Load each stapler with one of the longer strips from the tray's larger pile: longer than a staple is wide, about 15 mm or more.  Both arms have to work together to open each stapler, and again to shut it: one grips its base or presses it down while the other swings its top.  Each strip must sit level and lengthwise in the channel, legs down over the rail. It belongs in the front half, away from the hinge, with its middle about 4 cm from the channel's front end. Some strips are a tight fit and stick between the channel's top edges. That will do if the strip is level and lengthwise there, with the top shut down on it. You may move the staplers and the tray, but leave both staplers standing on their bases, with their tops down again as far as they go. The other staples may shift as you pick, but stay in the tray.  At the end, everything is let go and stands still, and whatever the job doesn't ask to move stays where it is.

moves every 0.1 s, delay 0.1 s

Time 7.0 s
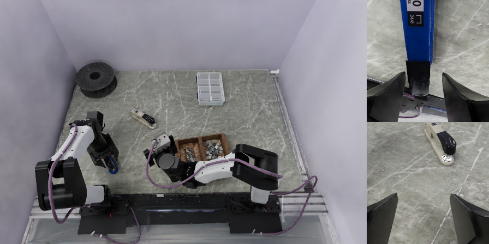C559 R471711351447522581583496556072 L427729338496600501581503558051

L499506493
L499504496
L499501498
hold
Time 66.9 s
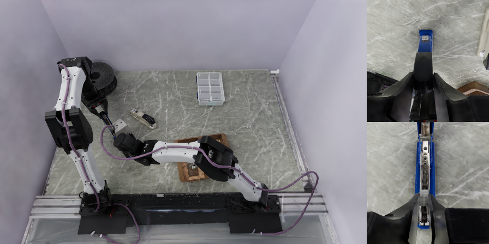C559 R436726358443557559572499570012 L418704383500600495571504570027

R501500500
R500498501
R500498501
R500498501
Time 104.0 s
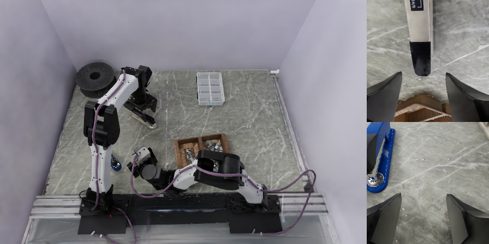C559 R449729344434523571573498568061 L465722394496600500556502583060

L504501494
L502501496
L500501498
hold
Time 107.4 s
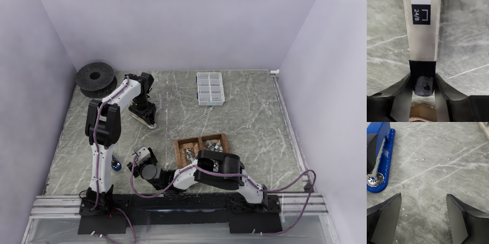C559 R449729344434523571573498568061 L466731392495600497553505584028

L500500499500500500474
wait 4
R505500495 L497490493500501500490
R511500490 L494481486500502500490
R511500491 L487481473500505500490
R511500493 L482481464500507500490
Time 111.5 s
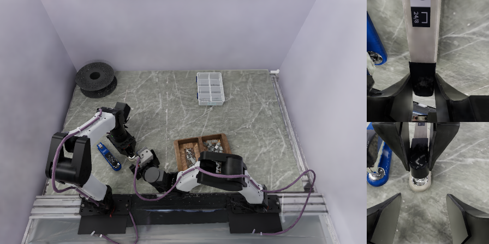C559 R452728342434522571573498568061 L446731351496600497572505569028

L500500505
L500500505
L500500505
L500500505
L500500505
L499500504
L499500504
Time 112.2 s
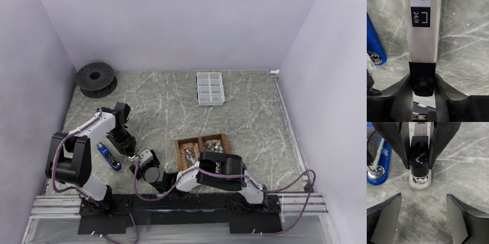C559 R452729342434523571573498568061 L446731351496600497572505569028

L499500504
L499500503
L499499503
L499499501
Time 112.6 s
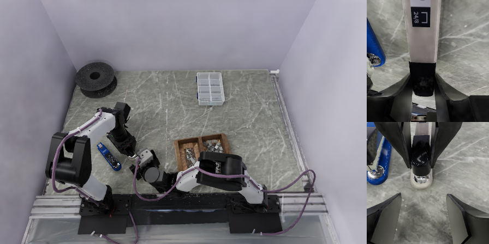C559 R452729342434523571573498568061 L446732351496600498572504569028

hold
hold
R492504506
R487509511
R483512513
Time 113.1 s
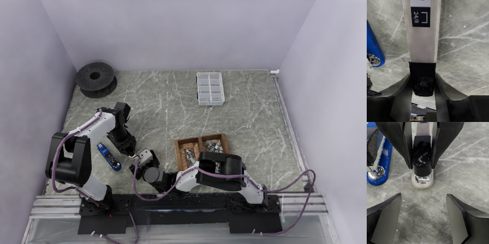C559 R451730342433523571573498569061 L446732351496600498572504569028

R490510511
R493505514
R494501515
R492500515
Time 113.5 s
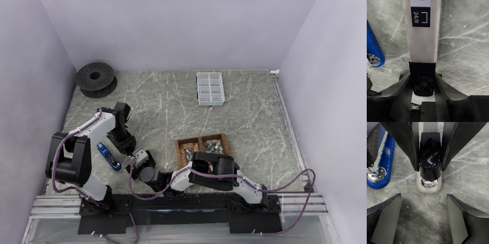C559 R447734343433523570572498569061 L446732351496600499572504569028

R494502514
R496503513
R496503513
R496503513
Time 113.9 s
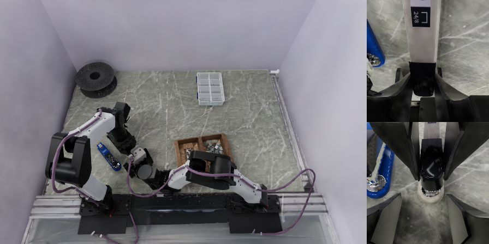C559 R444734346433523570572499569061 L446731352496600499572503569028

R497503512
R499502510
R501501509
R502500508
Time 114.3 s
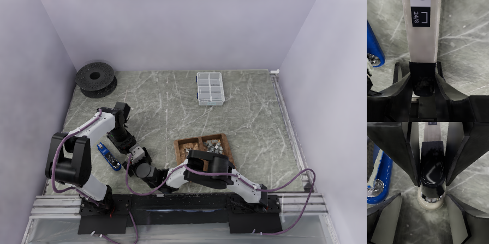C559 R442735347432523570572500569061 L446731352496600499572503569028

R502499508
R503499508
R503499508
R502499507
R501499504
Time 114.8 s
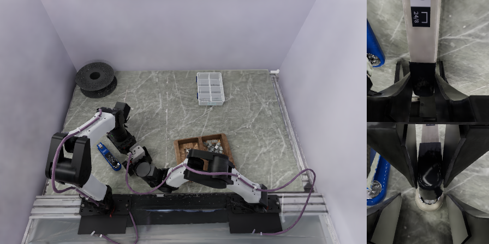C559 R443735348433523571572499569061 L446731352496600499572503570028

hold
hold
hold
R500500499500499499460
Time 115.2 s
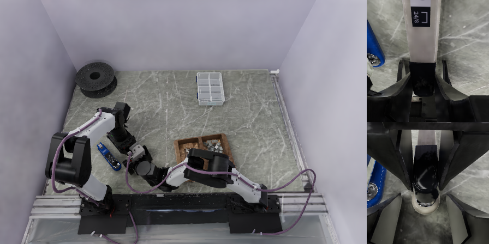C559 R443735349433523571573498569061 L446731352496600499572503570028

R500500499500499500460
R500500499500500500460
R499500498499499500463
R499500498500500500463
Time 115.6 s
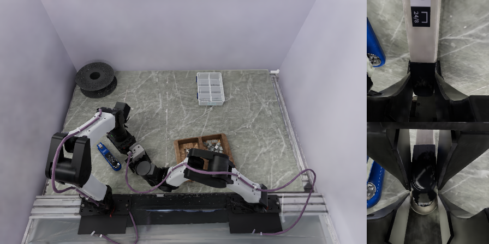C559 R443735349434523571573497568037 L446731352496600499572504570028

R499500499500500501463
R500500499
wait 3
L499488501
L498476502499500500490
L495465505
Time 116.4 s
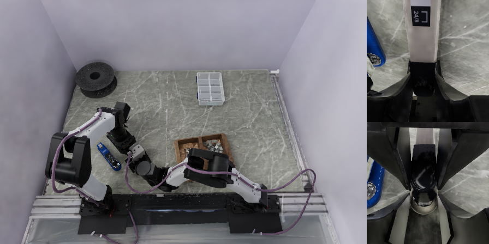C559 R443735349434522571573498568037 L446731352496600498572504570028

R500501499 L493457508499500499490
R502506499499500497490 L491455512499500498490
R505511498498500495490 L489455515
R506514498498500494490 L486459520501500497490
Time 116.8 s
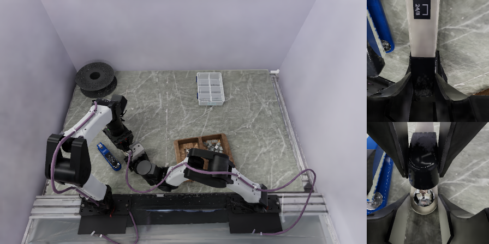C559 R442732350432518571573500569038 L444721353495600495571507570028

R506511498498500495490 L483464521500501497490
R504507499 L481469523
R503502499 L481473523498501497490
L481476524498501497490
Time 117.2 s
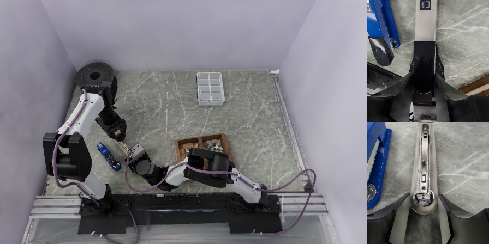C559 R443735350433523571572498569038 L438710360496600496571505570028

L479480526499501497490
L478485527499501497505
L479489525499501497500
L486494519499502497500
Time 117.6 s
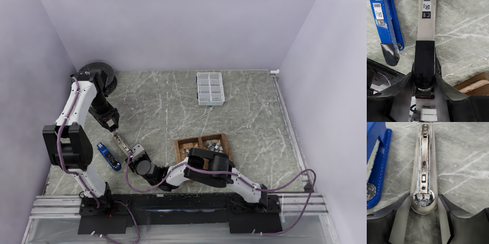C559 R443735350433523571572498569038 L431703368497600495570506571028

L490498514498503496500
L493501510497503496500
L494501509497503496500
L496502506497503496500
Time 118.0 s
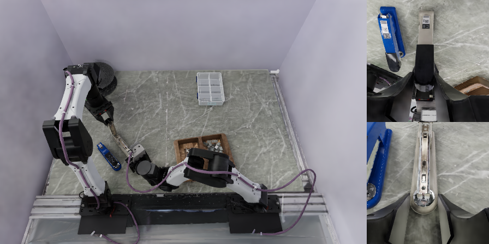C559 R443735350433523571572499569038 L426702374497600496570505572028

L498503504497503496500
L500503503496503496500
L499503503496503496500
L500504502496503496500
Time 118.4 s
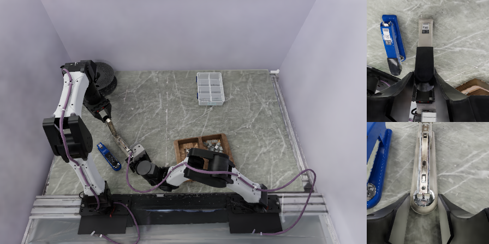C559 R443735350433523571572499569038 L423702377497600497570504571028

L500504502496502496500
L501504501497502496500
L502504500497502496500
L504503498496502496500
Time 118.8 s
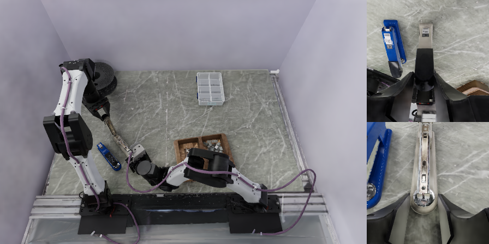C559 R443735350433523571572499569038 L422702379497600497570504571028

L505503497496502496500
L505503497496502496500
L506503496496502496500
L506503496496502496500
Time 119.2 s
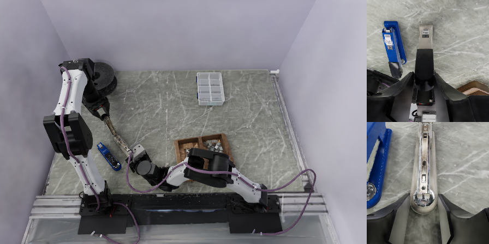C559 R443735350433523571572499569038 L421702379497600497570504571027

L506503496497502496500
L506503496497502496500
L506503495497502496500
L506503496497502497500
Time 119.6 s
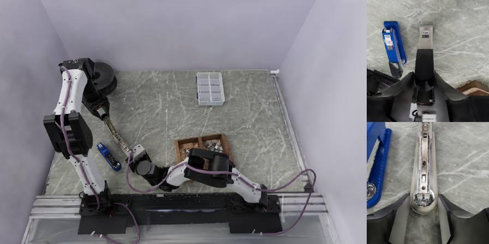C559 R443735350433523571573498569038 L421702379497600497570504571027

L505502495497501497500
L504502496497501498500
L504502496498501498500
L504502497
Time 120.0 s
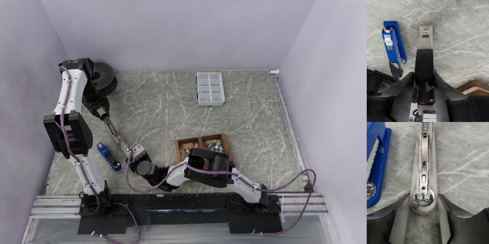C559 R443735350433523571573498569038 L421702379498600496571504570027

L504502497
L503502498
L503502498
L502502498
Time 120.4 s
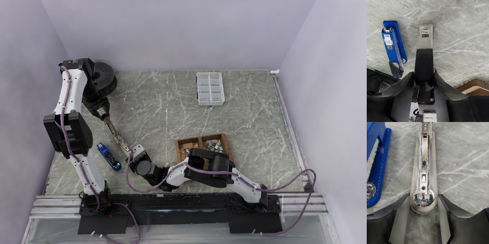C559 R443735350433523571573498569038 L421702379499600496572504570027

L502502498
L501502499
L500502499
L500502500
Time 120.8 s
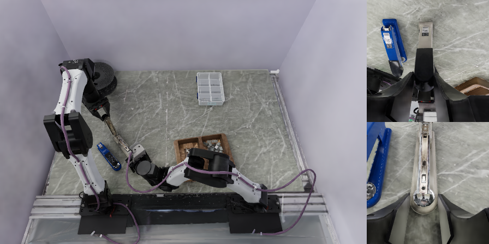C559 R443735350433523571573498569038 L422702379500600495572503569027

L500502500
L500502500
L499502500
L499502500
L499502500
L499502500
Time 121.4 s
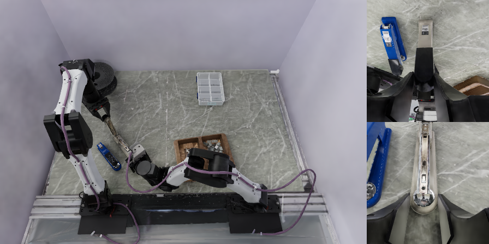C559 R443735350433523571573498569038 L422702378501600494572503569027

L498502501
L497502501
L497502502
L497502502
L497502502
L496502502
R499499500501500500514 L496503502501499503490
R499500500501500500513 L496504503501499503490
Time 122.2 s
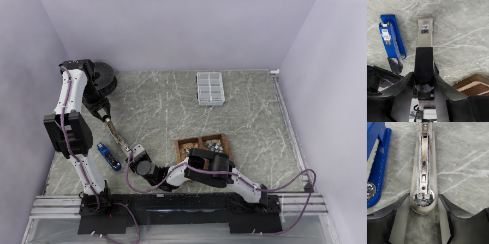C559 R443735350433523571573498569038 L423702377502600493572503569027

R501485499499500499513 L496504503501499503490
R502469497498499498500 L496504503501499503490
R503455495497499497500 L496504503501499503490
R501454496497499499500 L496504503501499503490
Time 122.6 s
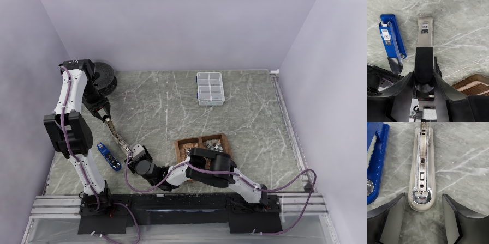C559 R445734349435527571572495569049 L423702377502600493572503569027

R508452494496499500500 L496504503501499503490
R516458492494499498500 L495504503501499503490
R523459491492498496500 L496504503501499503490
R533467491490498495494 L496504503501499503490
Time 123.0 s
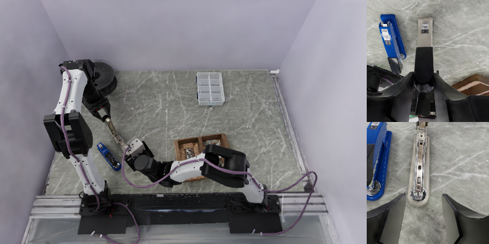C559 R448723348436534569571492570049 L423702377502600493572503569027

R539479490489498495494 L496504503501499503490
R545494491489499493495 L496504503501499503490
R536502496490500494500 L495504503501499503490
R535502497491501494495 L496504503501499503490
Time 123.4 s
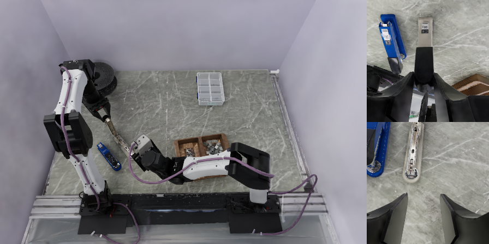C559 R458717343436543564568492573044 L423702377502600493572503569027

R536498497491500496495 L496504503501499503490
R543496495490500495500 L496504503501499503490
R533492498492501498500 L495504503501499503490
R531491498492501498500 L495504503501499503490
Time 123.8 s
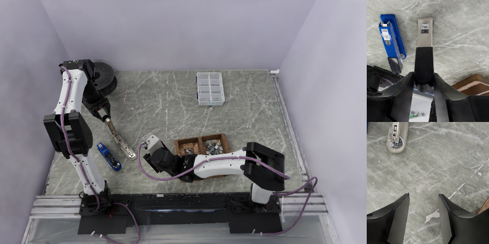C559 R472720341442557558565490575039 L423702377502600493572503569027

R533496496491500497500 L496504503501499503490
R543501494490500494500 L496504503501499503490
R534498496492501496500 L496504503501499503490
R533497496492501496492 L495504503501499503490
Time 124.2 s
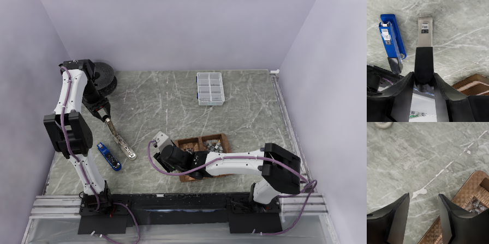C559 R482720340445564554564491576039 L423702377502600493572503569027

R535499495491500495492 L495504503501499503490
R543502494490500493494 L495504503501499503490
R535499496492500495500 L496504503501499503490
R534499495493499495495 L496504503501499503490
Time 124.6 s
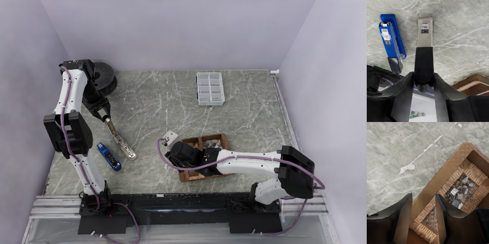C559 R495720338451573547564493577032 L423702377502600493572503569027

R536501494492498493495 L496504503501499503490
R544503493491498491500 L495504503501499503490
R535501495493498493500 L495504503501499503490
R535501494493498493500 L495504503501499503490
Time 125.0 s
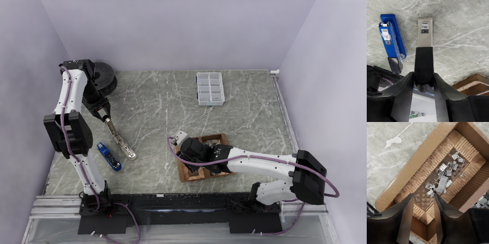C559 R507720336456580541562494578027 L423702377502600493572503569027

R537503493493497492500 L496504503501499503490
R542504493492498491500 L496504503501499503490
R536503494493498493500 L496504503501499503490
R531502494494498494492 L495504503501499503490
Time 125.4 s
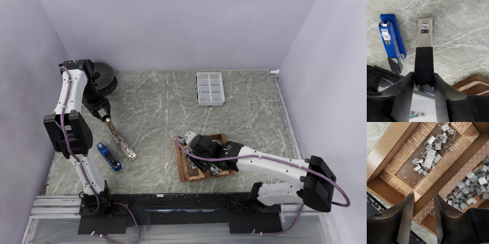C559 R518720334463586535561494579027 L423702377502600493572503569027

R526503494494497495491 L495504503501499503490
R524503495495498495494 L495504503501499503490
R520502496495498496500 L496504503501499503490
R516501497496498497500 L496504503501499503490
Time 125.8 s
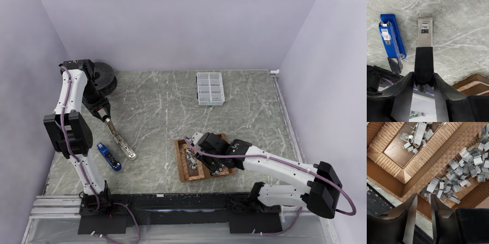C559 R527721332468590529559495580019 L423702377502600493572503569027

R512501498497499498500 L496504503501499503490
R510501499 L495504503501499503490
R509500500498500499500 L495504503501499503490
R509501500 L495504503501499503490
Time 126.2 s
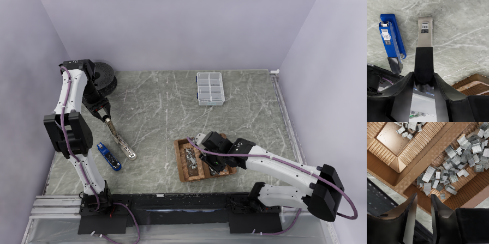C559 R531721331471592526558495582019 L423702377502600493572503569027

R508500501498500499500 L496504503501499503490
R504500501 L496504503501499503490
R502499502 L496504503501499503490
R499499502 L495504503501499503490
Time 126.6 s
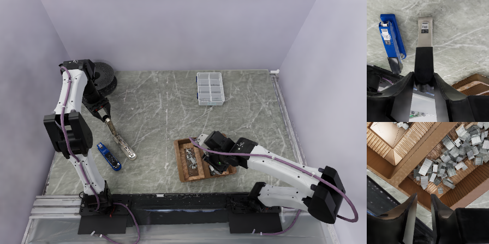C559 R534722330474594524557495582019 L423702377502600493572503569027

R498499503 L495504503501499503490
R497499503 L495504503501499503490
R497499504 L496504503501499503490
R497499503 L496504503501499503490
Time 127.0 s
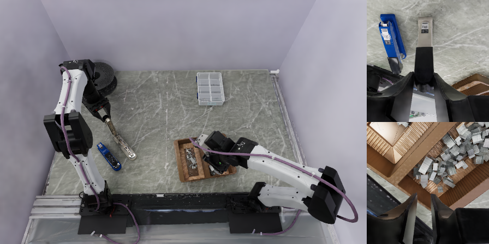C559 R535722330474594523557495582019 L423702377502600493572503569027

R497499503 L496504503501499503490
R497499503 L495504503501499503490
R497499502 L495504503501499503490
R498499502 L495504503501499503490
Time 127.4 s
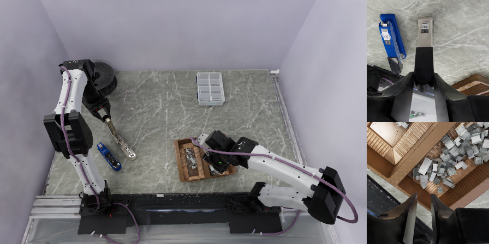C559 R535722330473593523557496582019 L423702377502600493572503569027

R498500501 L495504503501499503490
L495504503501499503490
L496504503501499503490
L496504503501499503490
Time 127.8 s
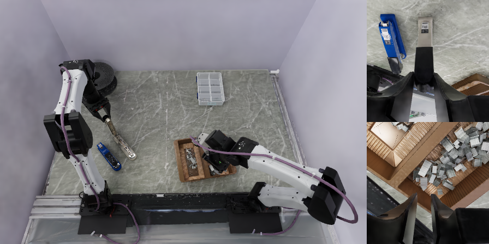C559 R534721331472593524558496582019 L423702377502600493572503569027

L496504503501499503490
R500511500 L495504503501499503490
R500519500498500499500 L495504503501499503490
R501522501 L495504503501499503490
R499520502 L495504503501499503490
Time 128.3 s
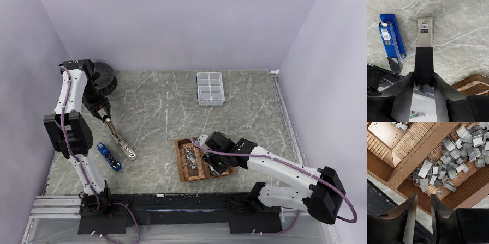C559 R535725330473593523558496582019 L423702377502600493572503569027

R497517504499500500500 L495504503501499503490
R496515504 L496504503501499503490
R497513503 L496504503501499503490
R498510503 L496504503501499503490
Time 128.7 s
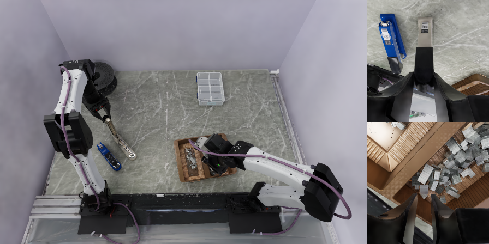C559 R535730330474594522558497582019 L423702377502600493572503569027

R498509502 L495504503501499503490
R498509502 L495504503501499503490
R499511502 L495504503501499503490
R499509501 L495504503501499503490
